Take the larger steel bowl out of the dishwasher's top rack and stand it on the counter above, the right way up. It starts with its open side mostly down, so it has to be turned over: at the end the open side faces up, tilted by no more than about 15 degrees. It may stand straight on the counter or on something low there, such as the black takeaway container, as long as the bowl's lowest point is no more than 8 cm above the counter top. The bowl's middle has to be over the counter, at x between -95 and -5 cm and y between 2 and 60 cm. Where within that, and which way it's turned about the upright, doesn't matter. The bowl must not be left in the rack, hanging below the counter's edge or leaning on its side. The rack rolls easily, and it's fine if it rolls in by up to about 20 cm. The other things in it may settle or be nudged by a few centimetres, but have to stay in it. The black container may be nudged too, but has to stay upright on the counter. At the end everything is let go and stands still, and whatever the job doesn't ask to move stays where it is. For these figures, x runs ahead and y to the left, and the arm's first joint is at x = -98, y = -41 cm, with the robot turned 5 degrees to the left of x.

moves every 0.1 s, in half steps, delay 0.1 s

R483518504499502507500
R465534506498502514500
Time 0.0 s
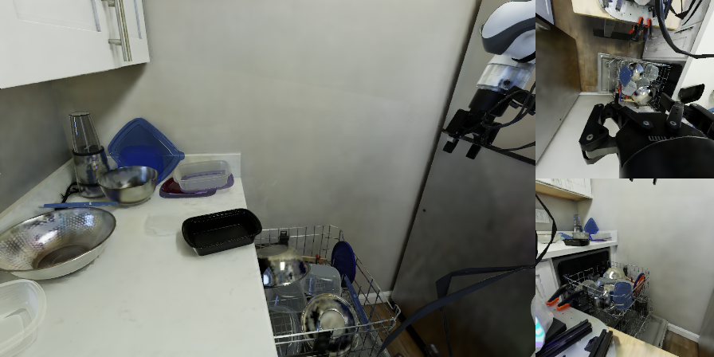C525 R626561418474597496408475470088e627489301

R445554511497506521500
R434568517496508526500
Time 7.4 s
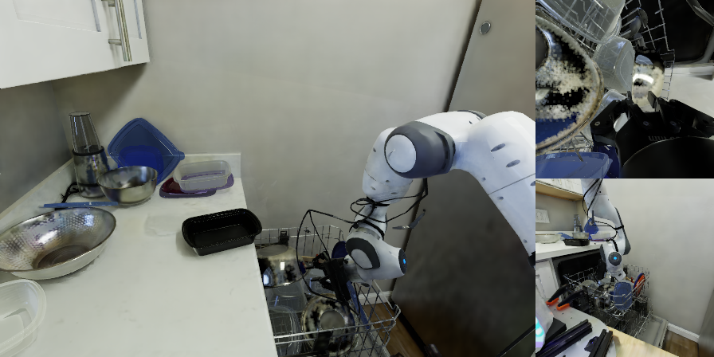C525 R545690446438561549463422550041e583540376

R468544528
R475534523
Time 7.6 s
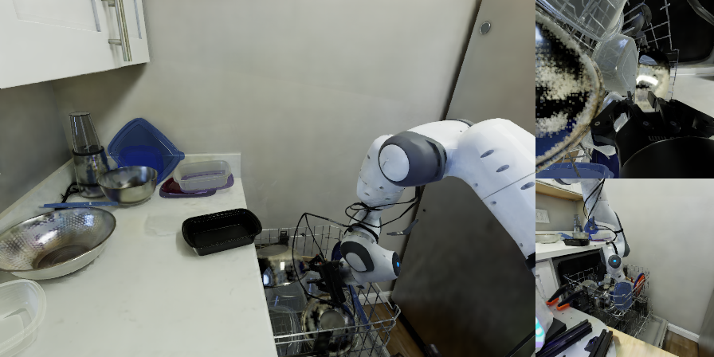C525 R543694448438562549462422550041e582544377

R481522518
R488516514
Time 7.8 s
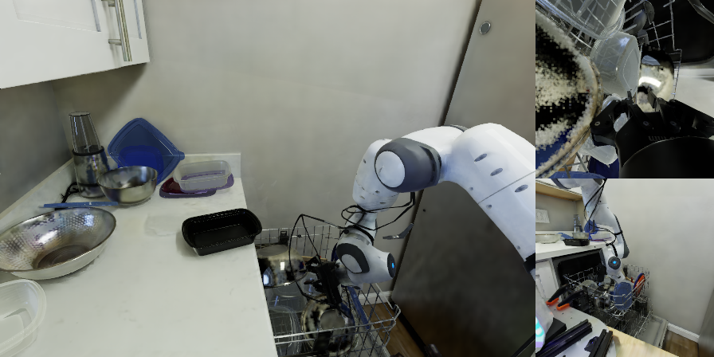C525 R541695449438562549462422549041e581547377

R495508509499502502460
R496506505499502502460
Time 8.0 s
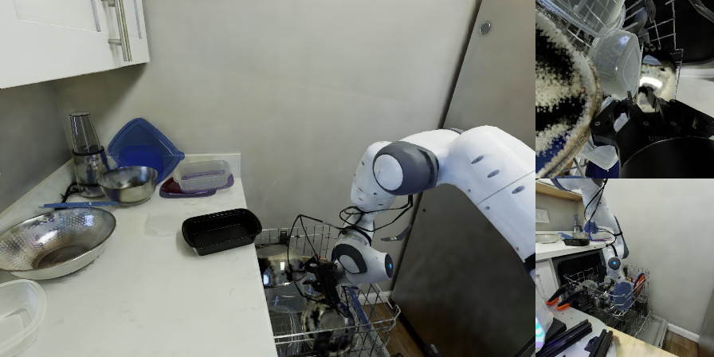C525 R540696450438561549461422549037e580548377

R499504502499502502464
R497504500499500502473
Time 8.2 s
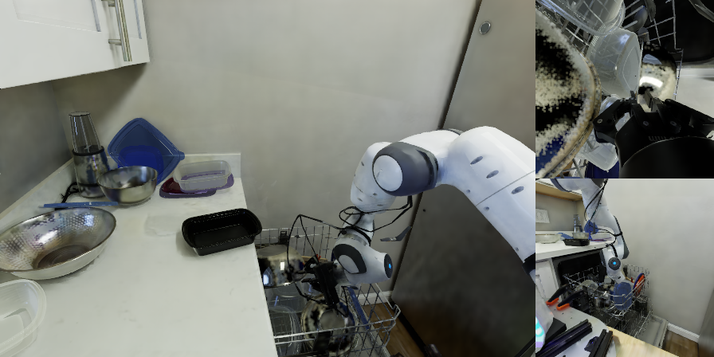C525 R540696451438561550462422549018e580548377

R498506499497500500483
R495502503499500502493
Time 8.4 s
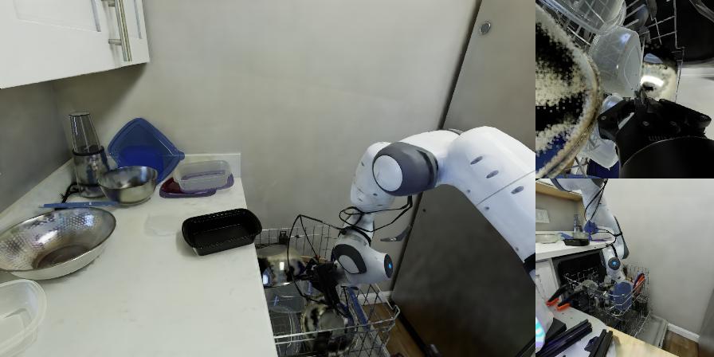C525 R541697450439562549461422550003e580548377

R492498506
R492498506
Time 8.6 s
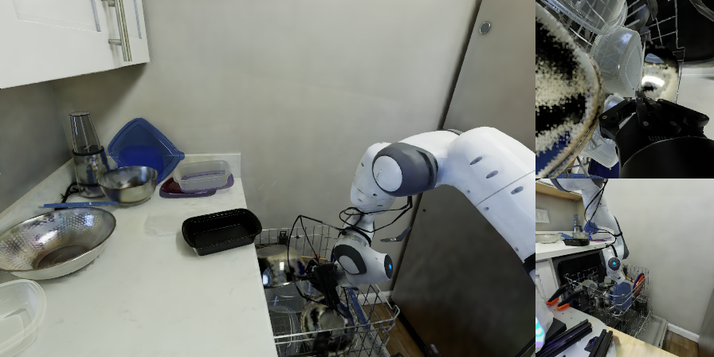C525 R541697450439562549461423550003e580548377

R489488509
R488478511e508486499
R484456515e510470495
R481434521
R484404524
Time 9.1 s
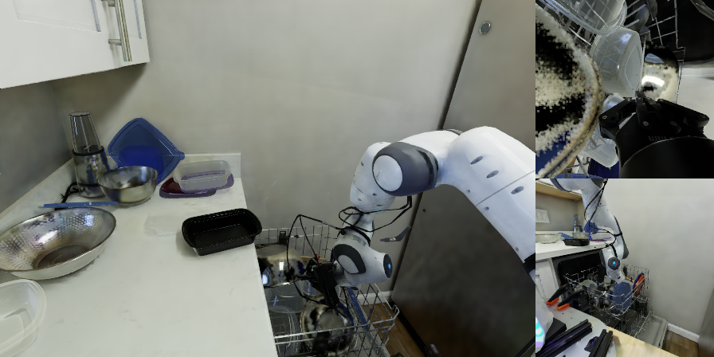C525 R540696450440563549461423551003e580547377

R489376525
R506346521502498504498
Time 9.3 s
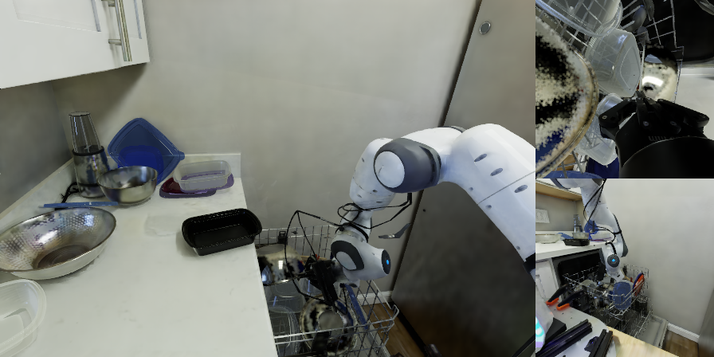C525 R539691451440563549461423551003e581544376

R522328511499498504498
R548324494493500505498
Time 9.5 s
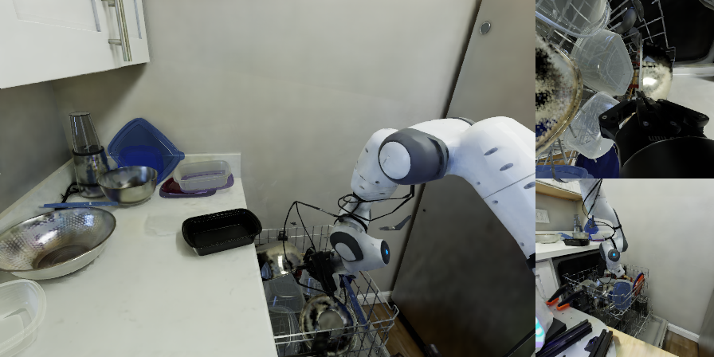C525 R538682454440563549461423551003e582537374

R547364483493500505497
R561368471492502506497
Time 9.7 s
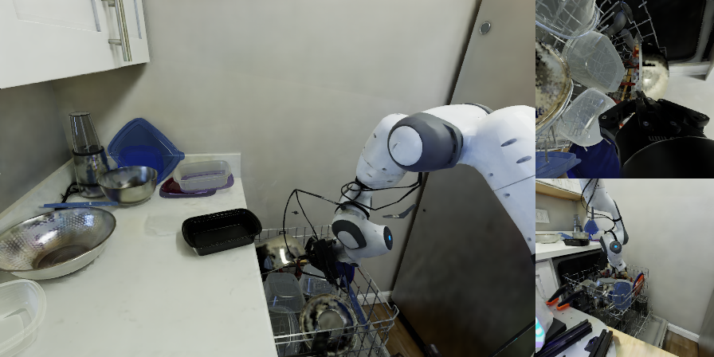C525 R540672456439563548462423552004e585530371

R570392460490502505497
R571400456488500505497
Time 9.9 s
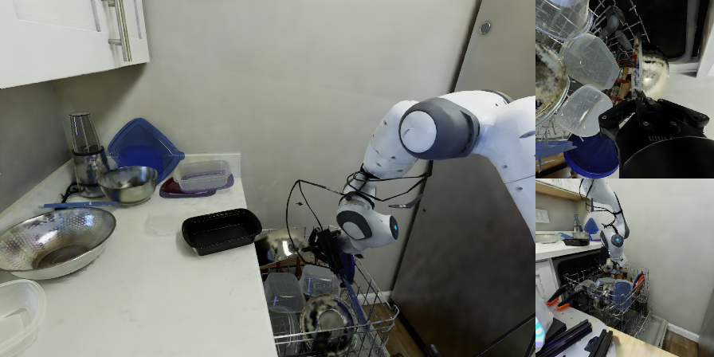C525 R544666455440564548462424554003e588525369

R551422460490500505497
R500500500500500500497
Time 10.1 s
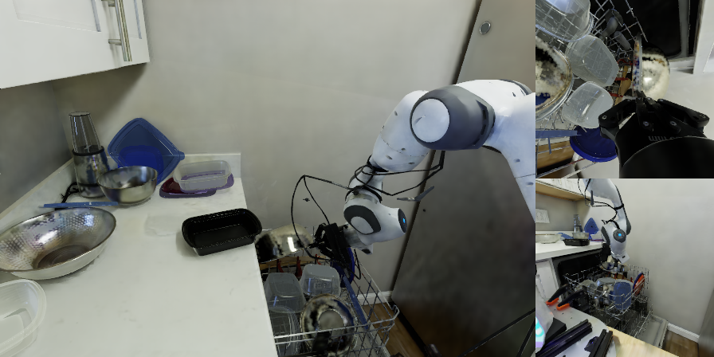C525 R547662456440564548463425555003e590522368

R500500500
R496502505
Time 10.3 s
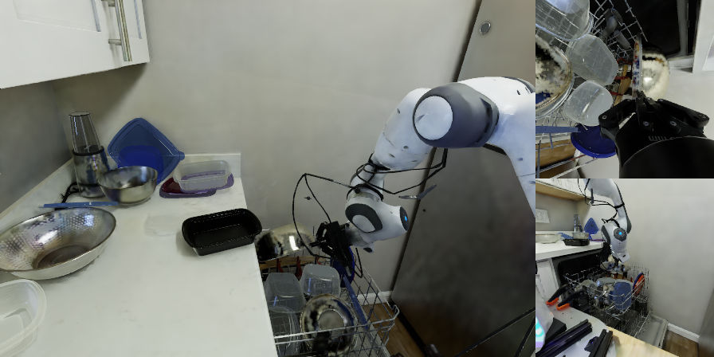C525 R548663455440565547463425555003e590522368

R499496504
R502492501
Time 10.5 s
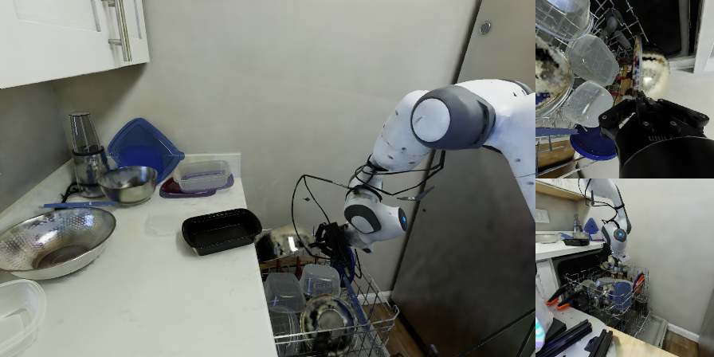C525 R547663456440565547463425555003e590522368

R501490498
R501488498
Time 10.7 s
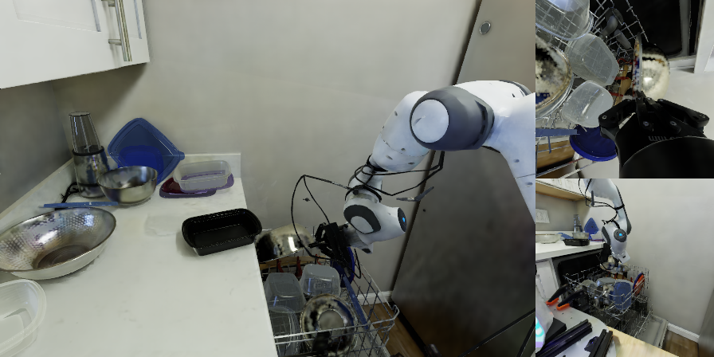C525 R547663456440565547463425555003e590522368

R501488498
R503474500
R503460500502502501498
R506434500500502503498
R507412498497502503498
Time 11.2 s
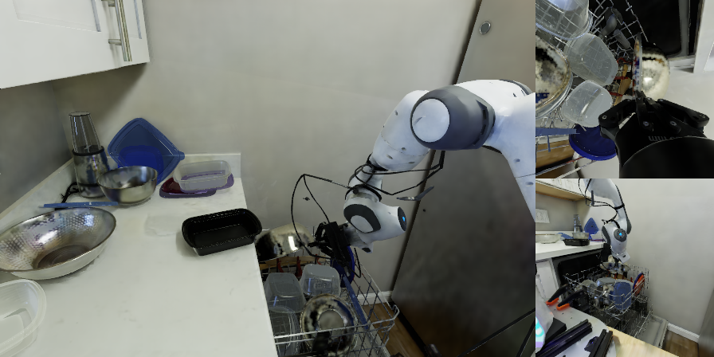C525 R547661457441565548463425555003e590521368

R514386493492504506498
R521368489485506508498
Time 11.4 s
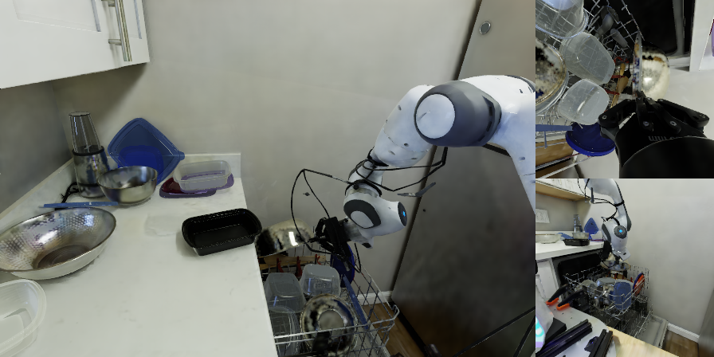C525 R548656459441565548463425556003e591518365

R539352486472510510498
R553342485461512511498
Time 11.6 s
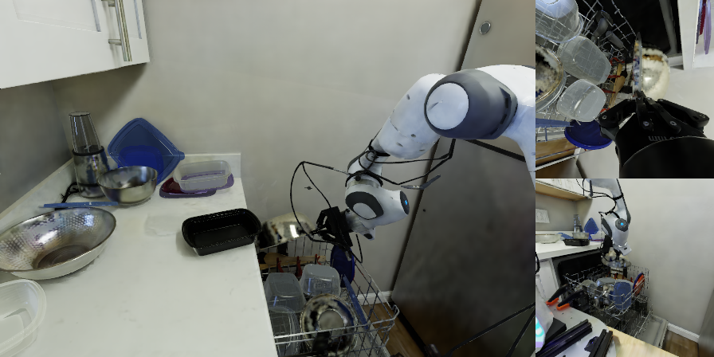C525 R549647459441566546465428560003e594513362

R558348482454516510498
R545388476464514508498
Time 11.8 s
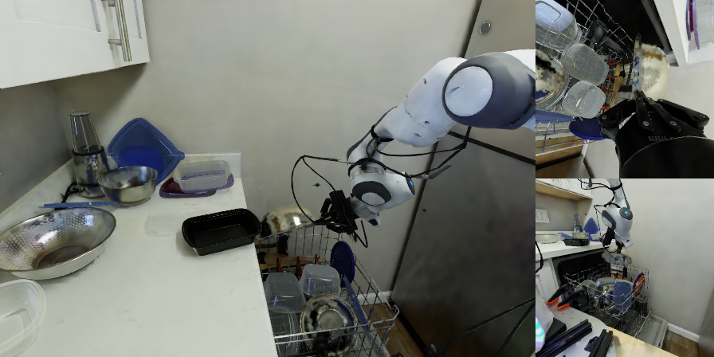C525 R553636461441570541469433568003e598508357

R542396470461516508498
R533400460457520510498
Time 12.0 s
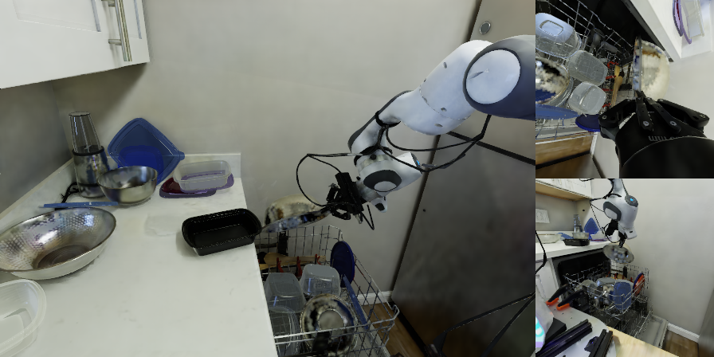C525 R556627462442572538473438574003e601504353

R527390457453524514498
R520380453452528519498
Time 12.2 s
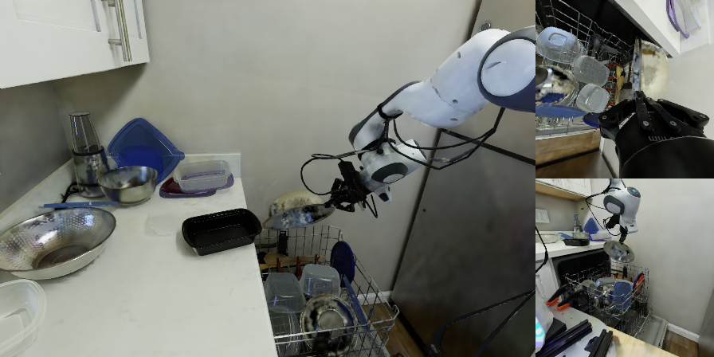C525 R558620461444575535478446581003e603501349

R518378449452530521498
R516384445449530522498
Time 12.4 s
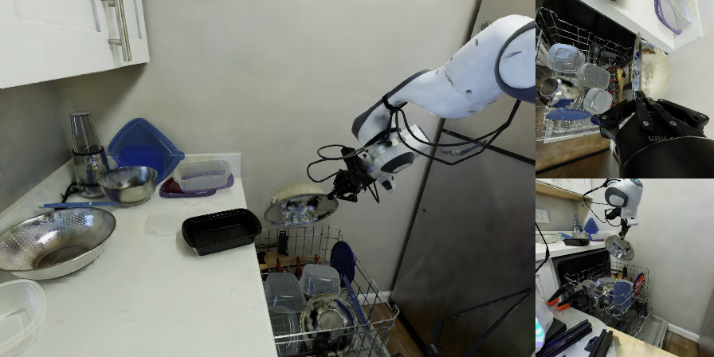C525 R559611461443576532487454588003e605498344

R516390442449530522498
R515398441449532519498
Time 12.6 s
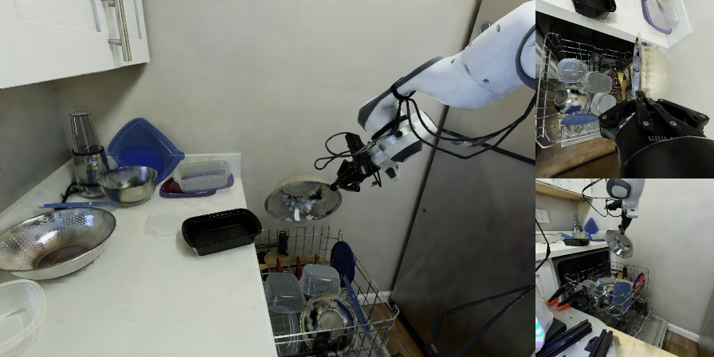C525 R560602459441576528497463593003e608495340

R515402441449532516498
R516402439447532515498
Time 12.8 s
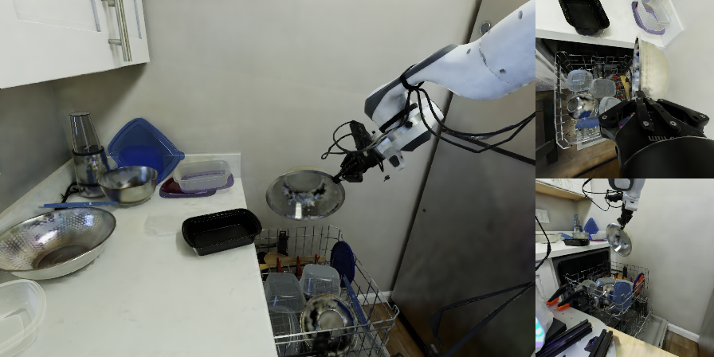C525 R561595457441576525507473596003e610493335

R516402439447530515498
R515396441447530517498
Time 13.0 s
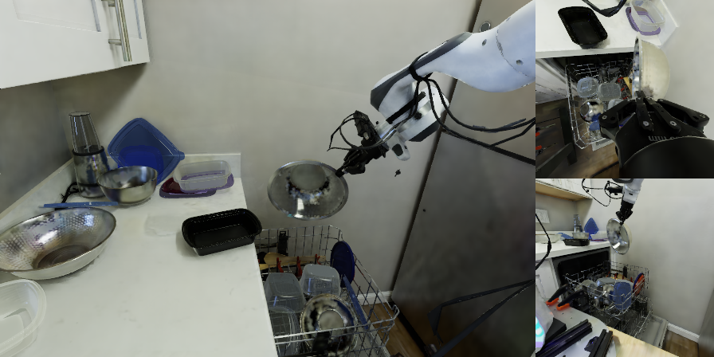C525 R562588454440577521515485598003e612492331

R512392441447528517498
R507390437447526517498
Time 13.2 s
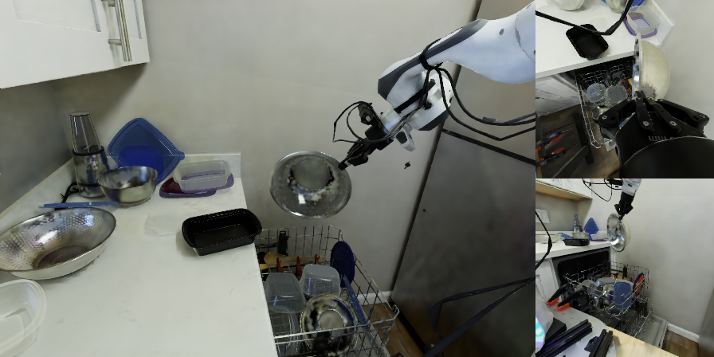C525 R562580452438576518523497597003e614491328

R502388435444526518498
R494394428444524518498
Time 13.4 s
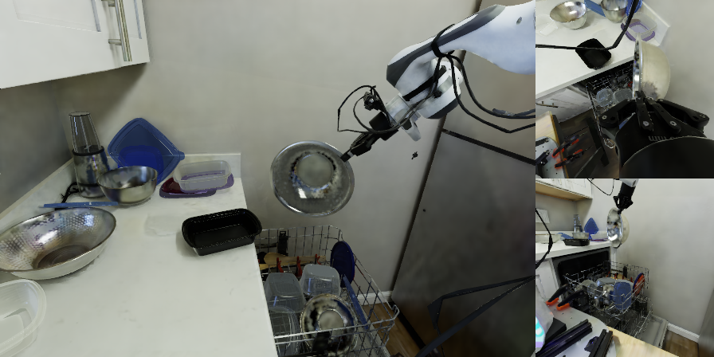C525 R562571448435575513530509595003e616490325

R490400427444522518498
R485414420443518519498
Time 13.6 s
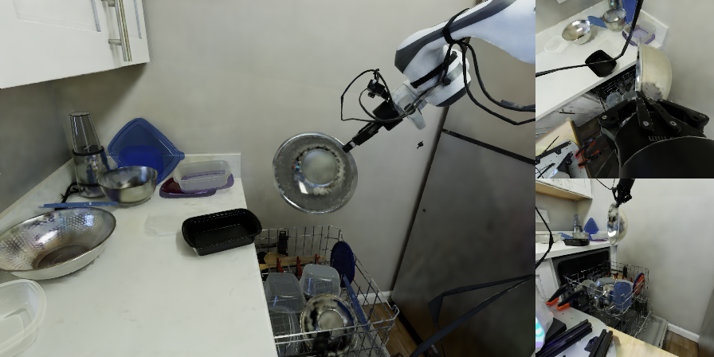C525 R560563444431572508535522591003e617490322

R481424419443516519498
R475444414440514519498
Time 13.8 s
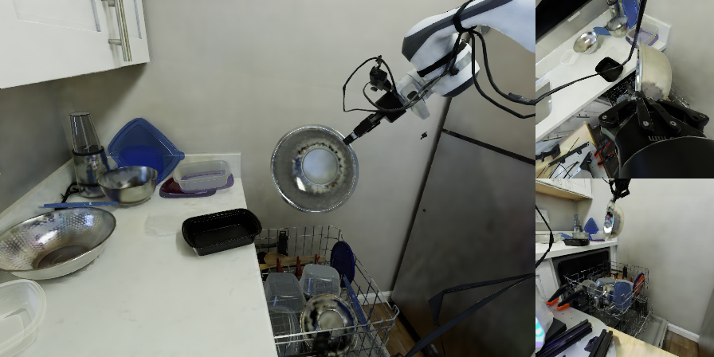C525 R559557439429570502537535586002e618489320

R469458411440514519498
R461476405442512521498
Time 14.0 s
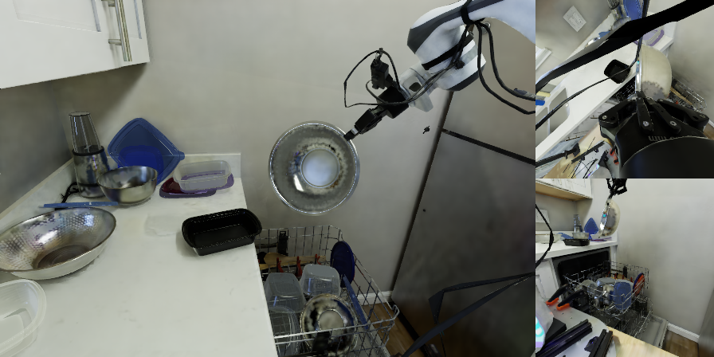C525 R556554434426567496539547579002e618489319

R457490401445508520498
R463498409454506518498
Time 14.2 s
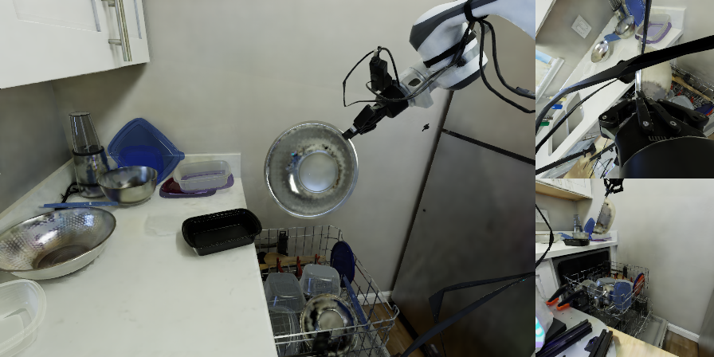C525 R553553429423564490538558572002e619489318

R459502405457504518498
R453504400459504517498
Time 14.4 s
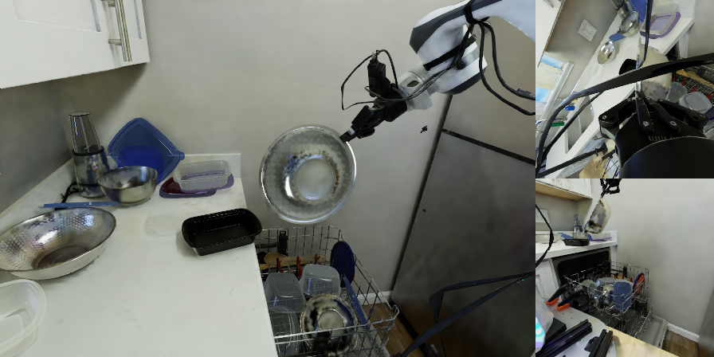C525 R551554424421560485537565566002e619489317

R448502393457502518498
R462498410466502515498
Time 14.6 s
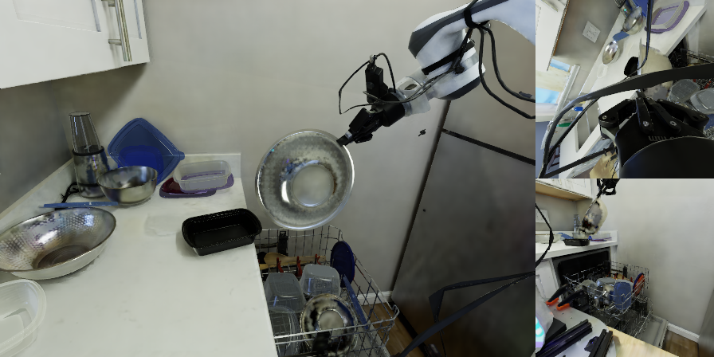C525 R547555418419556481535571560002e619489316

R460500409467500516498
R456500408466500518498
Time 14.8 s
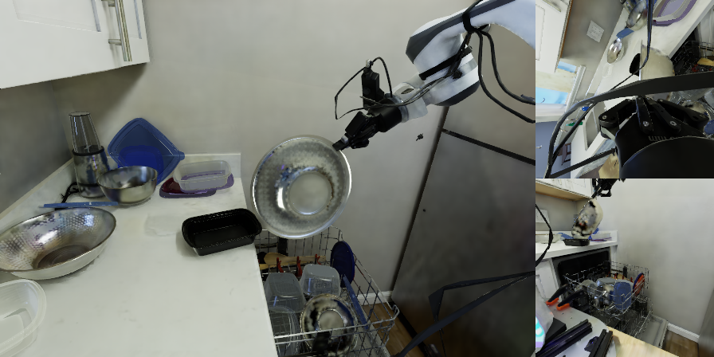C525 R544556414418553477533576556002e619489315

R448502398463500518498
R458500412468500515498
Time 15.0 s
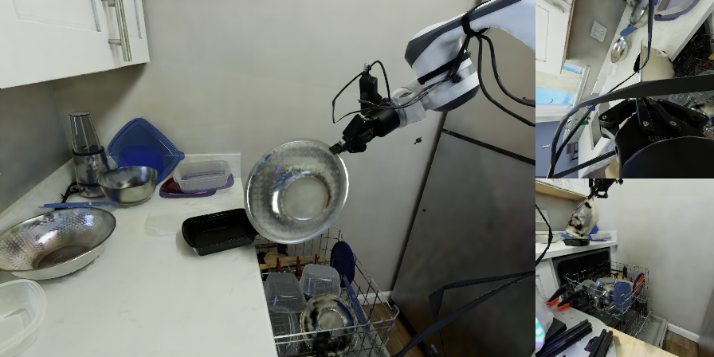C525 R541557409416548474531580551002e619489314

R456500411467498513498
R453500411464498516498
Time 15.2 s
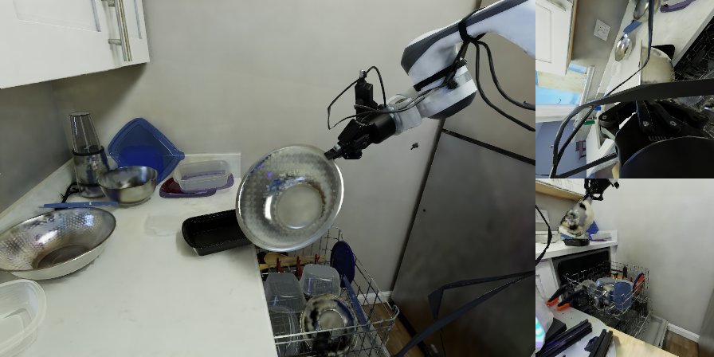C525 R537559404416545471529584547002e619489313

R446500404463498518498
R457498419467498516498
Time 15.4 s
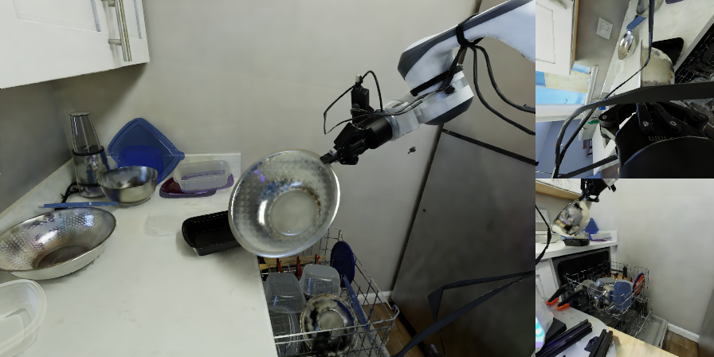C525 R533560399414540467526588541002e619489313

R455502418467496516498
R451502419466496518498
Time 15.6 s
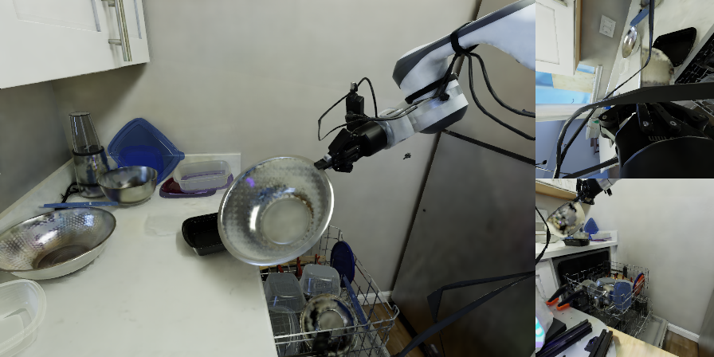C525 R530562394414536465523590536002e619489313

R442504414462494519498
R453504429467496516498
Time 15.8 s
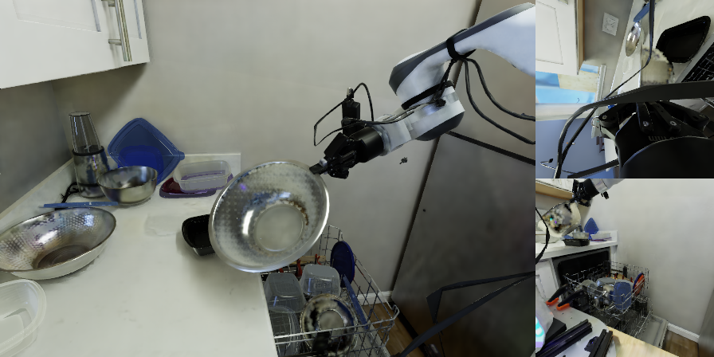C525 R526563389413531462519593531002e618489313

R451514435467494516498
R448522441467494519498
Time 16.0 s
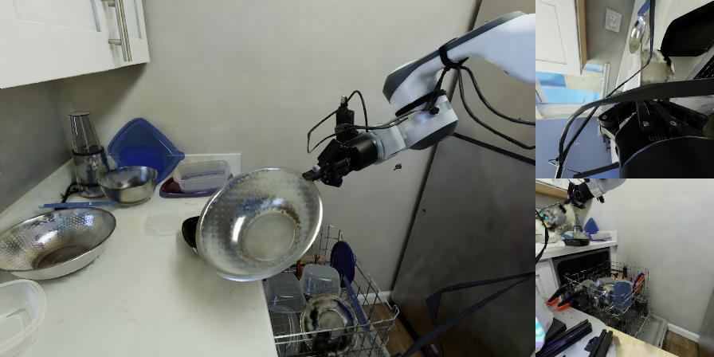C525 R522565385413527459517595526002e617489315

R442530438466494523498
R453526451472494520498
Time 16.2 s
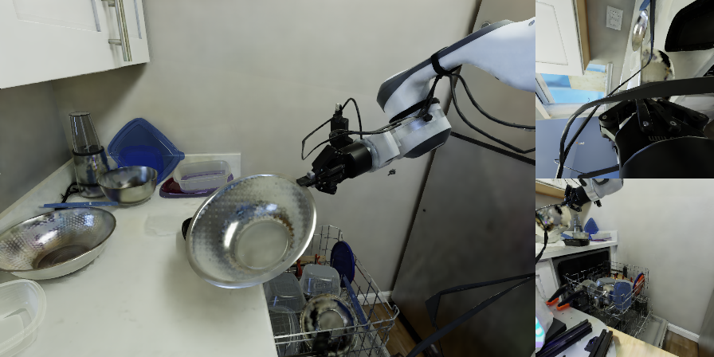C525 R517567381412521457514597519002e615489317

R455534455473494522498
R455538457475494523498
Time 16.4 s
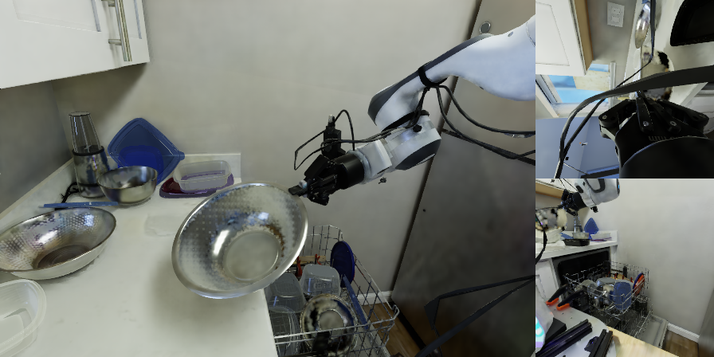C525 R514571378412516455511598514002e613490321

R450544456473494527498
R461536463477494523498
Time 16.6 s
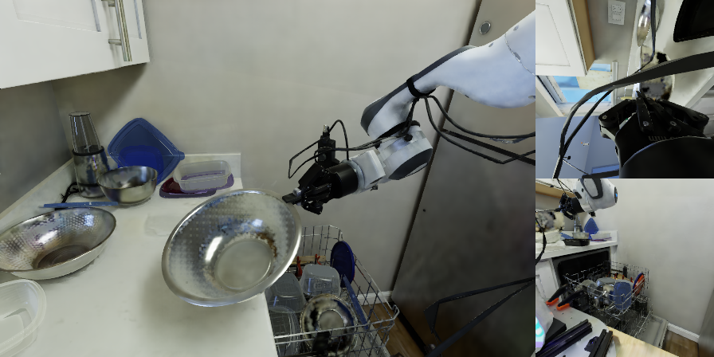C525 R510575375412510453506599509002e610491325

R464544465477494523498
R463548470480496523498
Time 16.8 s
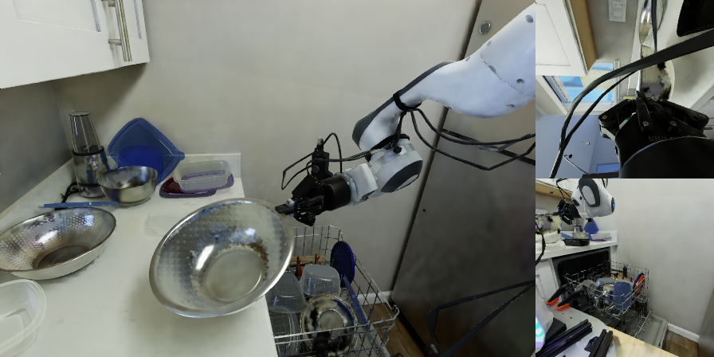C525 R507580373413505452503600505002e606492330

R459552471479496524498
R465538477481496521498
